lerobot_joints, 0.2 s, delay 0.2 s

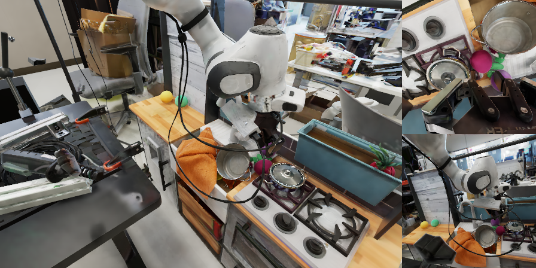R joints -16 59 -9 -85 19 156 -18, 683 -300 224, 20 -6 -98, 32 95 0, 40. Camera 238 -545 633, 50 63 -60, 79 -62 1
{"j1.pos": -16.2, "j2.pos": 59.1, "j3.pos": -8.6, "j4.pos": -85.1, "j5.pos": 19.2, "j6.pos": 155.9, "j7.pos": -17.9, "grip.pos": 45}

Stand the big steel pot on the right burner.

{"j1.pos": -17.0, "j2.pos": 54.5, "j3.pos": -5.0, "j4.pos": -92.9, "j5.pos": 24.3, "j6.pos": 156.4, "j7.pos": -16.9, "grip.pos": 45}
